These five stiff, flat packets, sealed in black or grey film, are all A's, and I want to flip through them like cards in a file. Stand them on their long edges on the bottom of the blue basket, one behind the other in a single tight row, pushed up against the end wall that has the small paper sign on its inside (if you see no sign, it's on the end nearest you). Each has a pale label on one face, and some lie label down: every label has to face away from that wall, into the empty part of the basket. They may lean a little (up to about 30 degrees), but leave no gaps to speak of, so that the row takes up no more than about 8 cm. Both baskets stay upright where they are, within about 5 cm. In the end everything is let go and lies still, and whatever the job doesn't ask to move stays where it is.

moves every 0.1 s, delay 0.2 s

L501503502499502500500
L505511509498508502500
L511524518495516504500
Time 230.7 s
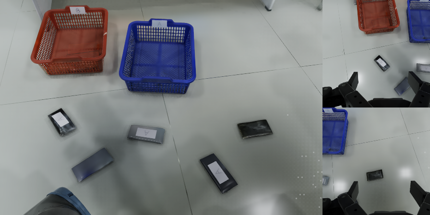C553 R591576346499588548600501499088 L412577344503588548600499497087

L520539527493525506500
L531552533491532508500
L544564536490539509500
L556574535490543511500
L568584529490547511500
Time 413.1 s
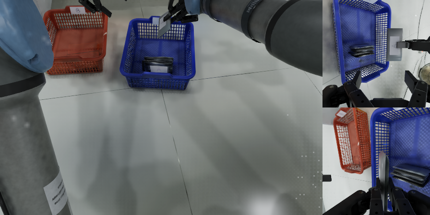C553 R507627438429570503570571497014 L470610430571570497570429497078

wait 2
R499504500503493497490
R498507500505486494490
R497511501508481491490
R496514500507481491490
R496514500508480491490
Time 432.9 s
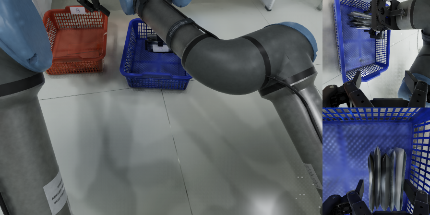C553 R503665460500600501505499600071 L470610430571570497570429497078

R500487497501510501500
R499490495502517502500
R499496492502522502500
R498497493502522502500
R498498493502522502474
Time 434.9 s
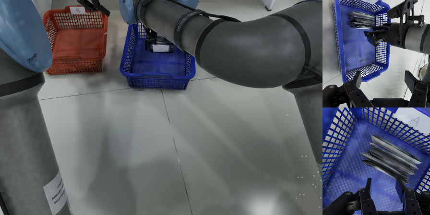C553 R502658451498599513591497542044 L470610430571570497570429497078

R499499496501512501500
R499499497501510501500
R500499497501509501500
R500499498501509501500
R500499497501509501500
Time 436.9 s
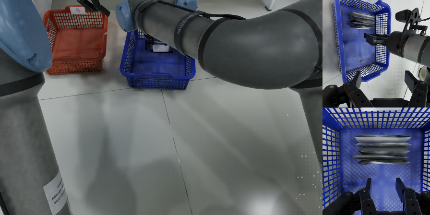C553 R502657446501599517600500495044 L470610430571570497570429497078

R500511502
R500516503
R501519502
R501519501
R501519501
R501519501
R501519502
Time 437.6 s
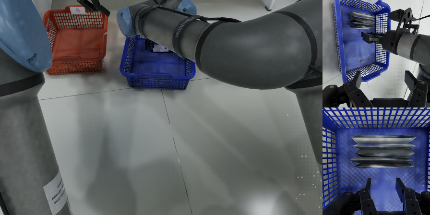C553 R502663447500598517600500495044 L470610430571570497570429497078

R501518501
R501517501
R501515501
R501515501
R501513502
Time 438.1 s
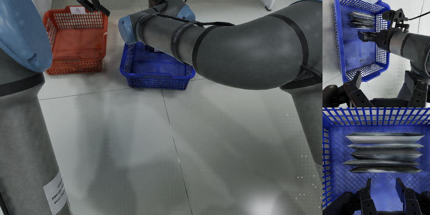C553 R502669448500598517600500495044 L470610430571570497570429497078

R500512502
R500509503
R500505505
R500503506
R501503505
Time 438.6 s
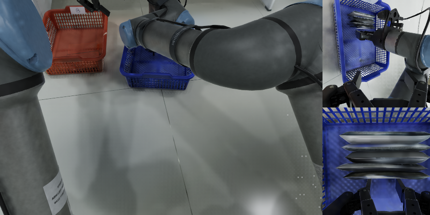C553 R502674449501599517600500495044 L470610430571570497570429497078

R501503505
R501502505
R500502506
R500503505
R501503505
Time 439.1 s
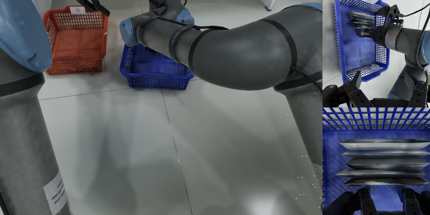C553 R502674452501599517600500495044 L470610430571570497570429497078

R501503505
R501502505
R500502505
R500502503
R500503503
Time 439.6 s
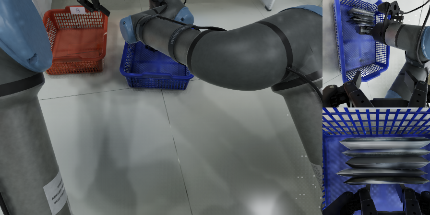C553 R503674454501599517600500495044 L470610430571570497570429497078

R501503503
R501503504
R501503503
R500503503
R500503502
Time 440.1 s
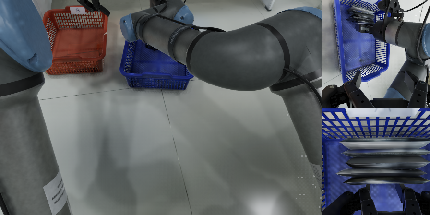C553 R503674456501599517600500495044 L470610430571570497570429497078

R500502502
R501502502
R501502503
R500503503
R500503502
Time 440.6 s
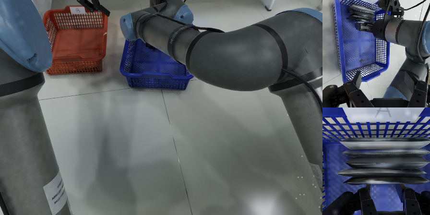C553 R503674457501599517600500495044 L470610430571570497570429497078

R500503501
R501503501
R501503502
R501502503
R500502502
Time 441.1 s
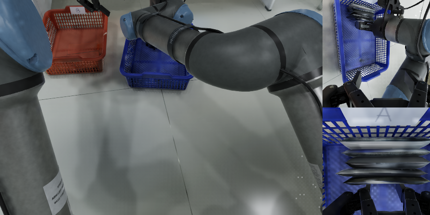C553 R503674458501599517600500495044 L470610430571570497570429497078

R500502501
R500503500
R500503500
R500503500
R500503500
hold
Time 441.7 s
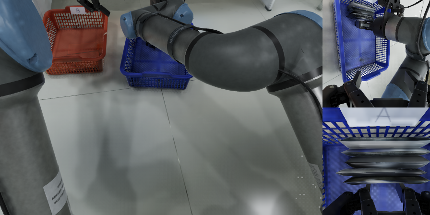C553 R503674459501599517600500495044 L470610430571570497570429497078

hold
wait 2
R500500498
R500499496
R500499494
R499495494
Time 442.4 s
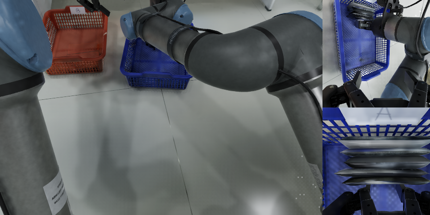C553 R503675459501599517600500495044 L470610430571570497570429497078

R498494493
R498492493
R498490492
R499487491
R499486489
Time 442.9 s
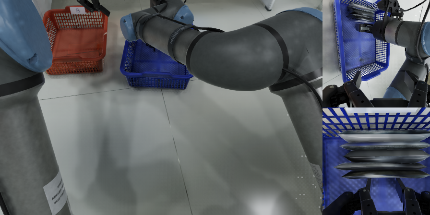C553 R503674456501599516600500495044 L470610430571570497570429497078

R498485489
R498486490
R498485490
R499486490
R499485490
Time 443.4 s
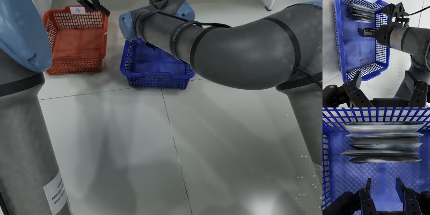C553 R502669451501599517600500495044 L470610430571570497570429497078

R499486491
R499485490
R499485490
R499484490
R499485491
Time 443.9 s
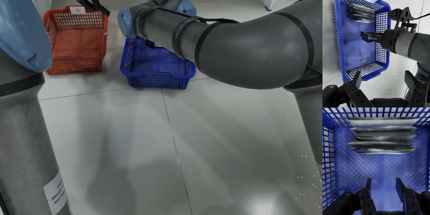C553 R502664448501599517600500495044 L470610430571570497570429497078

R499485491
R500485491
R500485491
R499485491
R499485491
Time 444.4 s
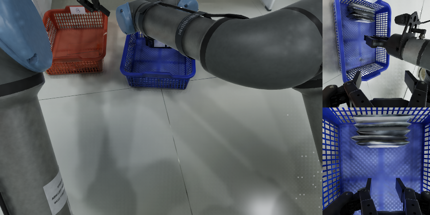C553 R502658443501599517600500495044 L470610430571570497570429497078

R499484491
R499485491
R499485491
R499485491
R500485491
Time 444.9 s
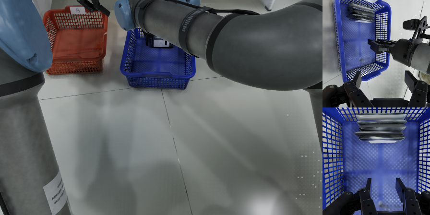C553 R502652440501599517600500495044 L470610430571570497570429497078

R499485491
R499485491
R499485491
R500490494
R500495497
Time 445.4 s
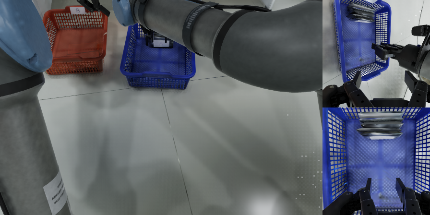C553 R502646436501599517600500495044 L470610430571570497570429497078

R500498499
R500498499
R500498499
hold
hold
hold
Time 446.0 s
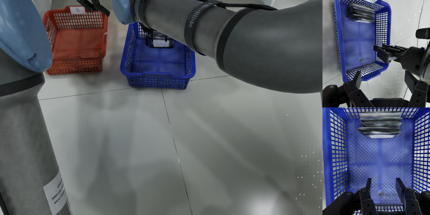C553 R502644435501599517600500495044 L470610430571570497570429497078

hold
hold
hold
hold
hold
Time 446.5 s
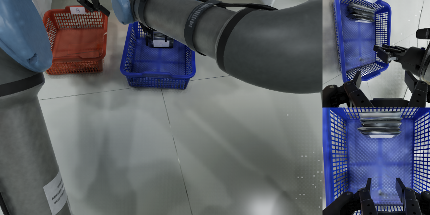C553 R502644435501599517600500495044 L470610430571570497570429497078

hold
hold
hold
hold
hold
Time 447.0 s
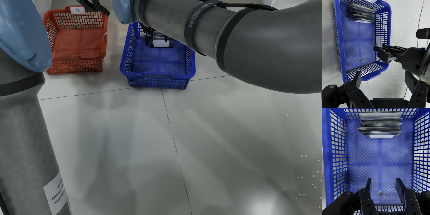C553 R502644435501599517600500495044 L470610430571570497570429497078

hold
hold
hold
hold
hold
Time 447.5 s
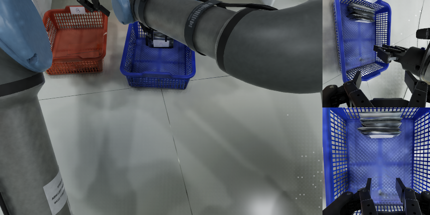C553 R502644435501599517600500495044 L470610430571570497570429497078

done
